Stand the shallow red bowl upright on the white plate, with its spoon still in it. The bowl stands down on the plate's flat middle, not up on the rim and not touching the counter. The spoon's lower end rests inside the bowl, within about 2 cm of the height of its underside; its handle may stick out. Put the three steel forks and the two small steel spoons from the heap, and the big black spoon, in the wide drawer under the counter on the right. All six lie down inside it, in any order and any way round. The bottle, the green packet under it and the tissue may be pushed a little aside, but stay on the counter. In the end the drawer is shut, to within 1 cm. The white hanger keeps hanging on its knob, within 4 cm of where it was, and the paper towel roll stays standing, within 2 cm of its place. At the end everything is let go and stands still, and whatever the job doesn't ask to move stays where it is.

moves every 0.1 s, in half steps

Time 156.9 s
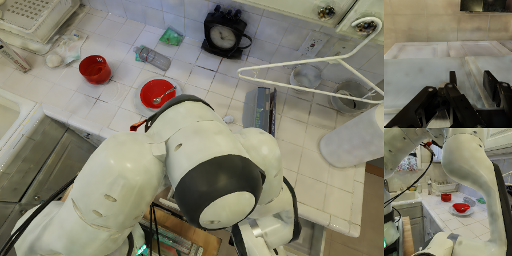C568 R549732225502599513407497537040e502576271

R556522591540502484500e522518484
R566518610546502483500
R572514623550500482500
R574514627551500480500
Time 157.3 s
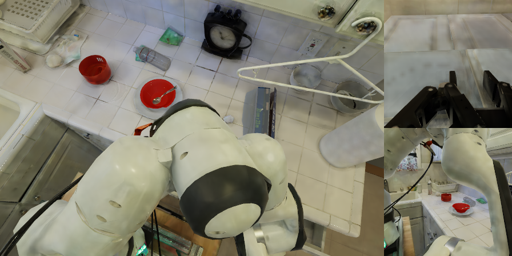C568 R553733237509595531407497537040e504577269

R572510623546500481500
R569510617542500483500
R563508600532500486500
R558508587525500489500e508532515
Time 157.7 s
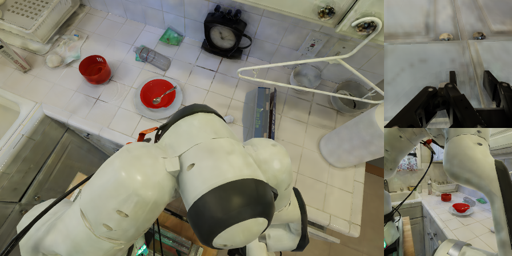C568 R559734252516587547407497537040e506578267

R552506574517500492500e503532525
R547508566513500495500
R542510557508498497500
R538510551506500499500
